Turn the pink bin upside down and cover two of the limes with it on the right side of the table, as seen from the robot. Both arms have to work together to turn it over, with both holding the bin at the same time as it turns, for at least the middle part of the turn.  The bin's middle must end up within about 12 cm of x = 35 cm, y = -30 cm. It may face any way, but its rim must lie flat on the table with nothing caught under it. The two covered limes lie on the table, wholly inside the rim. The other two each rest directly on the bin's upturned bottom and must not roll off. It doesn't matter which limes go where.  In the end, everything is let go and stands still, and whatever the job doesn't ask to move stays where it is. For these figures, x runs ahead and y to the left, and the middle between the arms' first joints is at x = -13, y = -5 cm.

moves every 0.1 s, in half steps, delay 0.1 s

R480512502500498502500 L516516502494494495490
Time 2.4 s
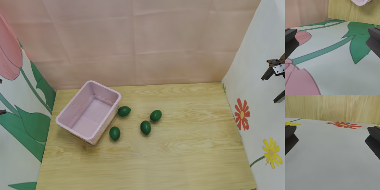C556 R615654355499600502489497599083e578564302 L392640342495582556511557418082e418543238

R461522510502494502500 L534528504489488489489
R432540519502488504500 L544556505480462478479
R411552527501484508500 L550576503473438467485
R400562531503480510500e487512505 L546586501472428465482e539518605
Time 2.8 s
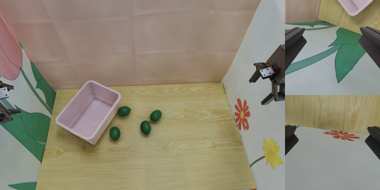C556 R601662357493600501482498598083e575567302 L400651343496590544545541420060e423544249

R397568537503480510500e493512511 L542586503474422465490e523522603
R397568539503482510500 L540582502475422467494
R399572537501482510500 L536580502475418467500
R398576535503484508500 L532576501477416469500
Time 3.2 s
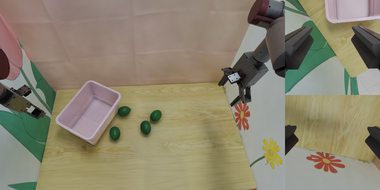C556 R578677364485599501468494595083e572572306 L409668344500597524592510463051e429550270

R400578533503486508500 L530572499479414472500
R400580531503486508500e491538529 L530566501479414474500e490532569
R402584530505486507500e493540529 L528564501479414476500e479532564
R404584528507488507500 L526558501479414476500
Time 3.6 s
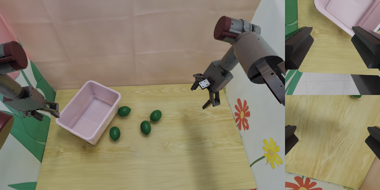C556 R556693371478598502459489591083e568582311 L415683344508599512594489531051e430558286

R405586524505490507500 L526556501479414476500
R405592522508492505500 L522552502478422480500
R409596518510494505500 L520548502478430482500
R418590511510494505500e484562514 L516540500483458488500e464526538
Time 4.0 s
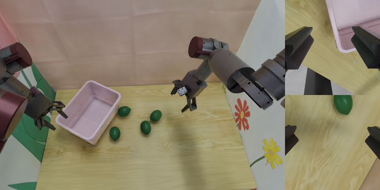C556 R537712376474596506455483588083e565595316 L420694344519598504554486583051e427565297

R427586508508494503500e489560513 L512534499487482493500e461520530
R451564507508494503500 L508514505494496495500
R473546505506494503500 L502502502
R483520504 L502496502
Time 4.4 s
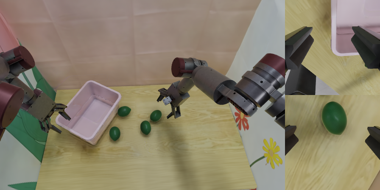C556 R527726377472595509452478585083e562604317 L421699344522598500547490588051e422569302

R494506503 L504496502
R497498506 L504496502
R497496506 L504496504
R495496506
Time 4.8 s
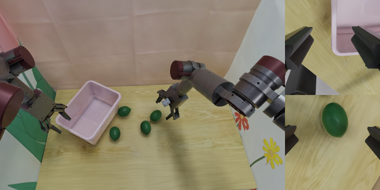C556 R526727376471595508452478585083e562606318 L421699344522598499547490588051e422569302

R495496506
R498498504
hold
hold
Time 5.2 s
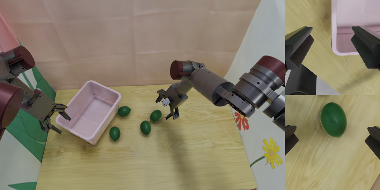C556 R526727377471595509452478585083e562608318 L421699344522597499547490588051e423570303

hold
R492520503 L508522499
R485538506 L516542498
R479566504 L525572497
R475584505 L530594497e492548535
R482580502 L525586493e486546533
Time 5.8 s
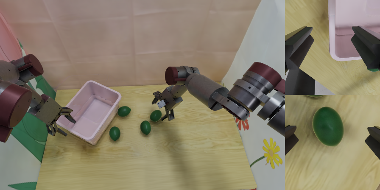C556 R519738379470595510452477585083e563618320 L426712344522597500547489587051e423575306

R490566501 L519568496
R492550501e515550508 L512552497
R496540500500500500500e513542505 L509540495
R502522500502500500460e506520501 L504520498500500500460
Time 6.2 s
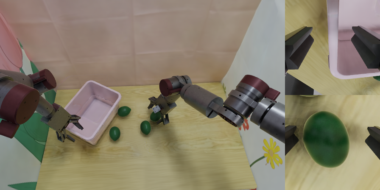C556 R517749379471595510452477584083e566630322 L429723344522597500547490588051e422582311

R502508498500500500460 L502506498500500500460e488502503
R498500500500500500460 L500500500500500500462e486498500
R500500500500500500460 L500498500500500500481
R502500500500500500460 L500500500500500500489
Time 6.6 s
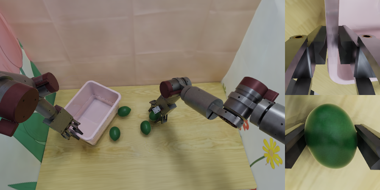C556 R517749380470595511452476584057e567632322 L430725344522597499548490587012e421583311

R502500500500500500460 L500500500500500500489
L500500500500500500489
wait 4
R506482505
R513462509500502500490
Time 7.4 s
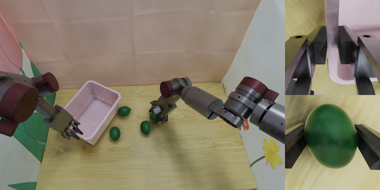C556 R519749380471595510452476585057e567630322 L430725344522597499548489587012e421583311

R543458531500508500490
R571466548498510500490
R594478558498510500490
R606490562500510498490
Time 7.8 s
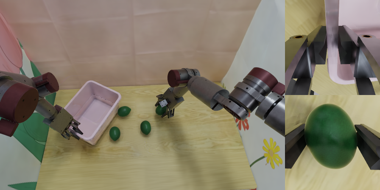C556 R531742388471595511456477587057e570624326 L430725344522597499548489587012e421583311

R601502551502510500490
R590510540502508502490
R554522524500508500490
R525534511
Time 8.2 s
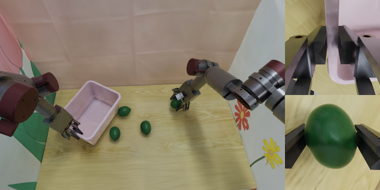C556 R549744397472595513461477589057e578624332 L430725344522597499548489587012e421583311

R510536499
R506532497
R502518498
R502506498
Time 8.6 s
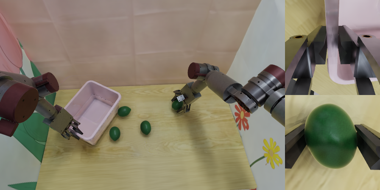C556 R549750396472595512461477589057e580629333 L430724344522597499548489587012e421583311

hold
hold
hold
R502500500500502500516
R500500500500502500516
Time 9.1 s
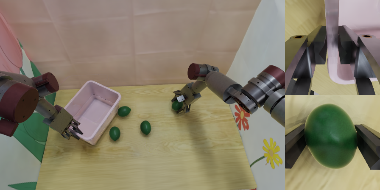C556 R549750396472595513461477589058e580629333 L430724344522597499548489587012e421583311

R498500500502500500514
hold
hold
hold
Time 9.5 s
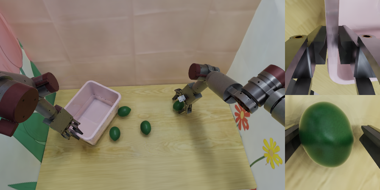C556 R550750396473595514462476589071e580627333 L430724344522597499548489587012e421583311

hold
R506480497
R511460495
R511436493497508506500
R513422487495516510500
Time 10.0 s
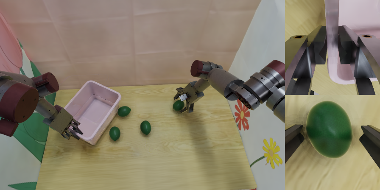C556 R552743394472595513464477590071e579620333 L430724344522597499548489587012e421583311

R492438479490530521500
R469458470485542531500
R460472459482546532500
R455476455480546534500
